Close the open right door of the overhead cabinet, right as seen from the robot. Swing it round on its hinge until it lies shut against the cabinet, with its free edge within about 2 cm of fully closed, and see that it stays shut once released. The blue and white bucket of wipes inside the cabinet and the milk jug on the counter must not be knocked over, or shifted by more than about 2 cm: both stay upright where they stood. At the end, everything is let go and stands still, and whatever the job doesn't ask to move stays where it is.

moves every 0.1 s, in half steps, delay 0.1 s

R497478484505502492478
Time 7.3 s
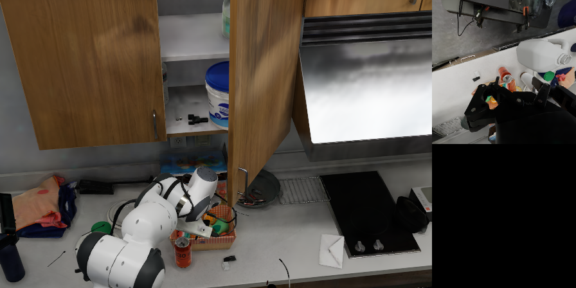C539 R471867567474596511405473515088e442764454

R494454469511504487478
R494414443520508477460
R494380421526510470469
R501360404532512470460
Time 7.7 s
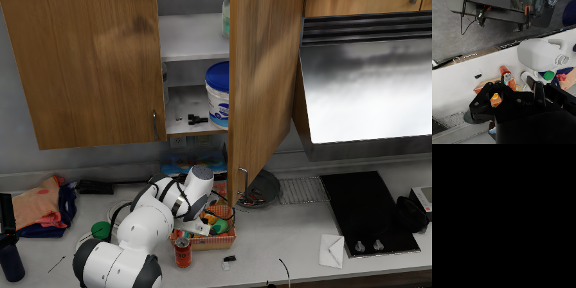C539 R472858565482597517403480514056e438768444

R506352392532514472466
R520356389532514478460
R532362392529512482463
R545372401527510488473
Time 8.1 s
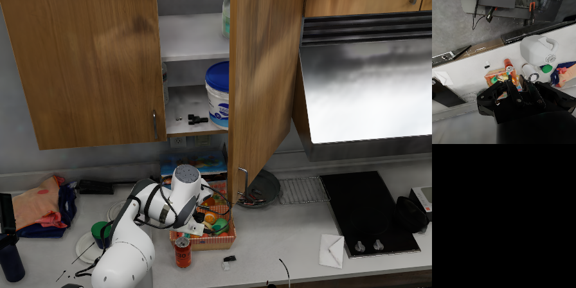C539 R475835552495594533402489516017e429779422

R557376408525508494483
R570378417522504500492
R580374424522500504500
R591374432520498505500
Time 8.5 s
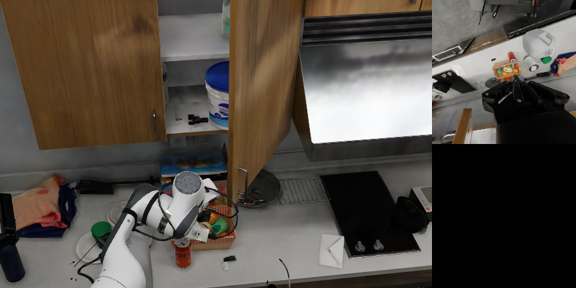C539 R483817541497588547403487519000e424789411

R597376439520498507500
R602376447517496509500
R603376457517496513500
R604374476519494517500
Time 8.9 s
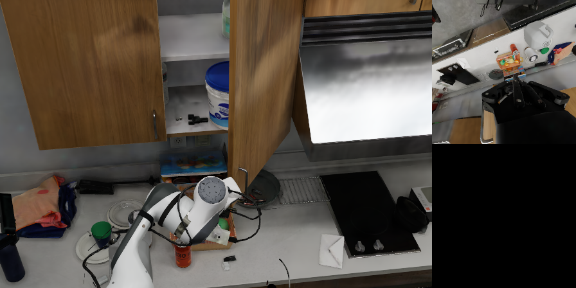C539 R498798531495582558404481518000e428789410

R605372490521492520500
R608372510522490522500
R609372524522490524500
R605374550524490524500
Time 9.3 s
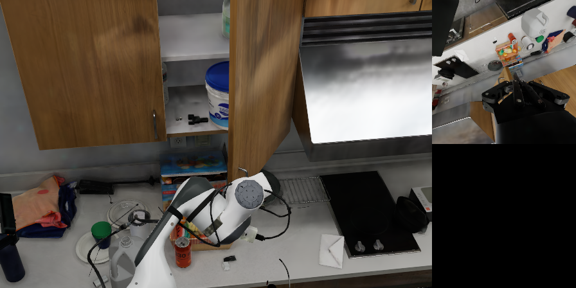C539 R513781530486571569406468513000e439785414

R599376571526490524500
R574396586520490522500
R554418590517490517500
R537432591513492513500
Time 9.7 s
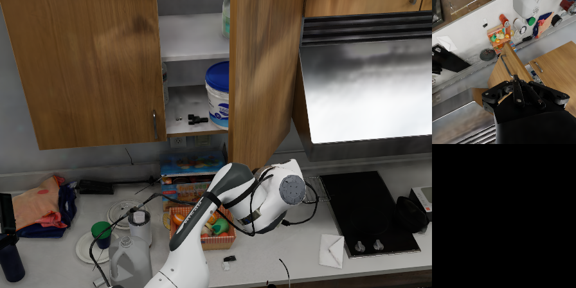C539 R525766540475558577411454505000e453779423

R525448568510494507500
R513456569510496505500
R505458575510498505500
R503466564510500505500
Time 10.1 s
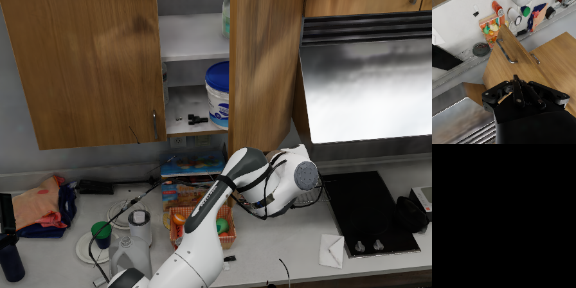C539 R526760551470553579413450500000e460775431

R494474558506500502500
R484478549
R475480542
R465482538
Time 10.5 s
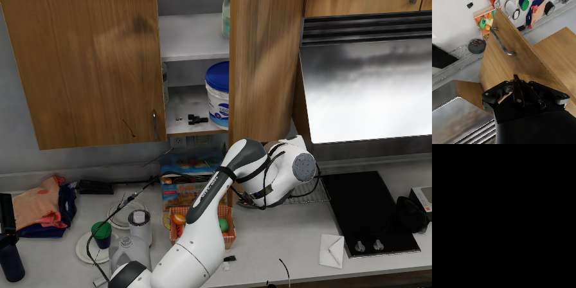C539 R524758559469551580414450498000e461774434

R459486535
R451492537
R443498540
R437500543502504504500
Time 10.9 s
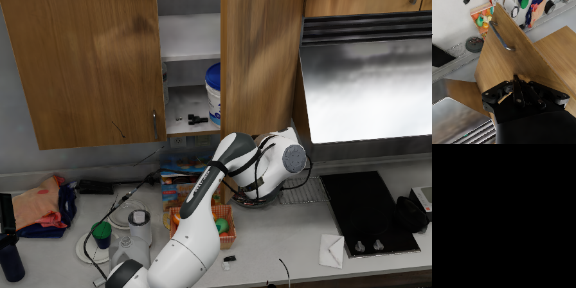C539 R518756564469552580413451498000e459773435

R428502549504504504500
R422502554504504504500
R430502547504504504500
R430502549502504504500
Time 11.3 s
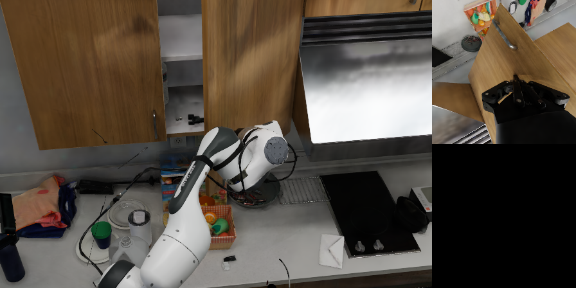C539 R508756572470551580413451499000e456772436

R432502553502504504500
R432502557502504504500
R448502546
R450504552
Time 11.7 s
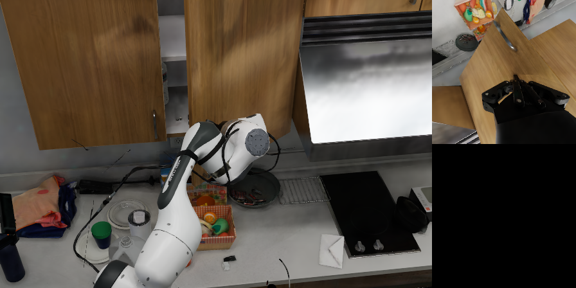C539 R498756580470551581413451499000e454771437

R453502563502504504500
R449502572502504504500
R459502563
R459502569
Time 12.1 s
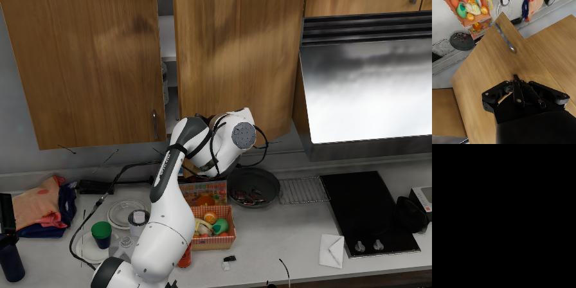C539 R491756589471551581413451499000e453770440

R458502575502504502500
R454498583
R463498569
R464496576
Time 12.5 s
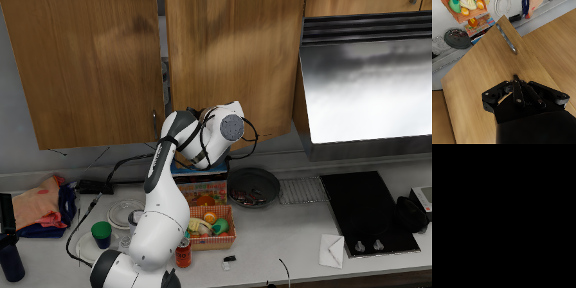C539 R484757599472551581412452500000e452768445

R470492582
R469488592502504504500
R476488582
R478488587
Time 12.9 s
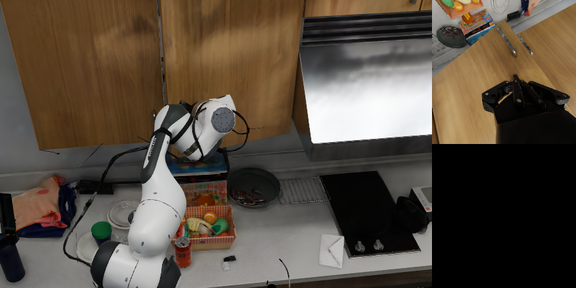C539 R479758609472550582413451500000e452766452

R482486585
R484486581500504502500
R489486573
R491486562
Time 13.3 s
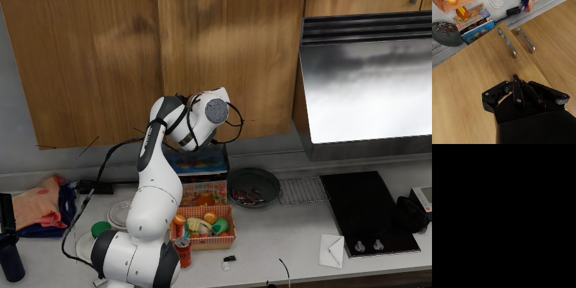C539 R476758619472551582413451500000e451764460

R494486556
R496486550
R497486544
R497486542
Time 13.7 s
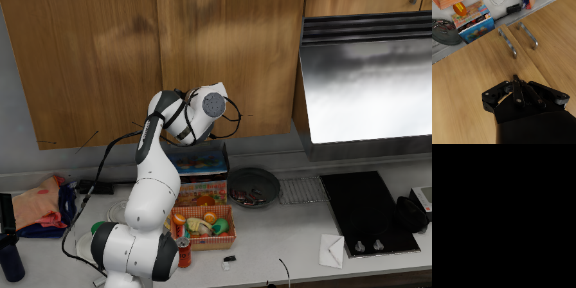C539 R475758624472551581413451501000e450764466

R497486538
R497486538
R497486538
R500500500500500500500
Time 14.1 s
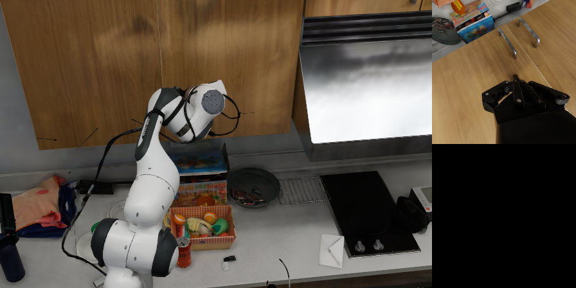C539 R475758626472551581413451501000e450764468

hold
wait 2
R501482482500500500514
R503464464500500500508
R507438438500500500540
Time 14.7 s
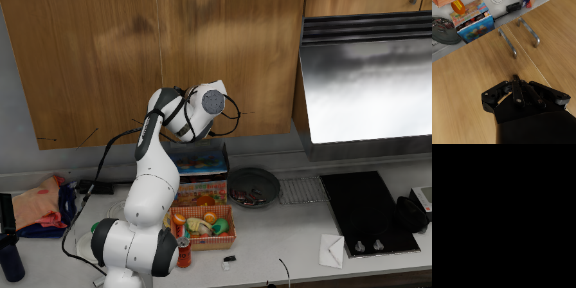C539 R475757626472551582413451501012e450764467

R506418414498500500537
R507410400496500500540
R506408396496500502540
R504426412496500502540
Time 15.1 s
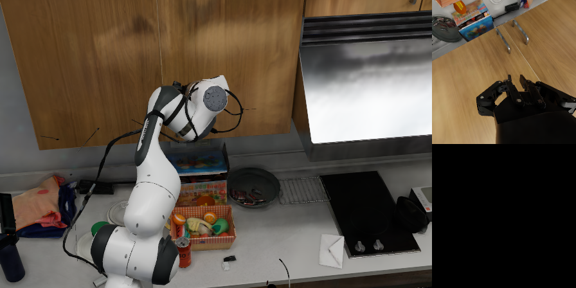C539 R477744614472550582413452500039e451764461

R503444432496502500540
R503472460494502500540
R499490480494502500531
R500502494494502500522
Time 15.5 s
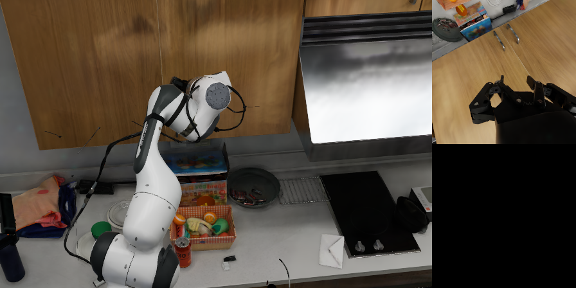C539 R477736606471549583413451499075e451765457

R500504496494502500513
R500504496494502500500
R500504496494502500500
hold
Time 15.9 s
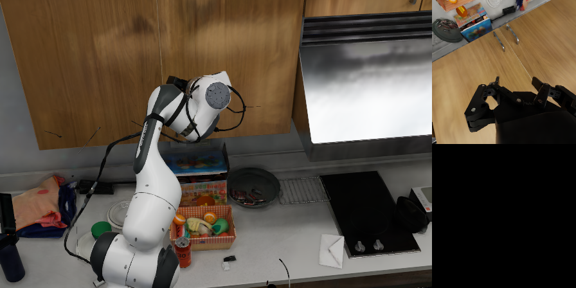C539 R477737605472550582413451499088e451765457

hold
hold
R502500504
R502500504
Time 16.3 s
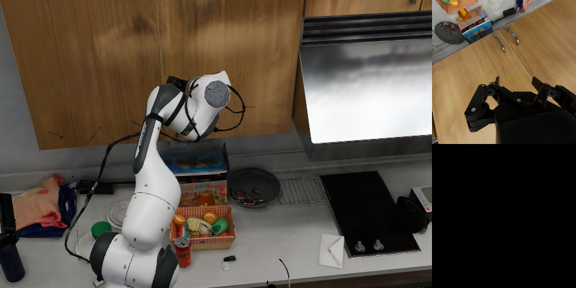C539 R477737605472551581413451501088e451765457

hold
hold
hold
hold
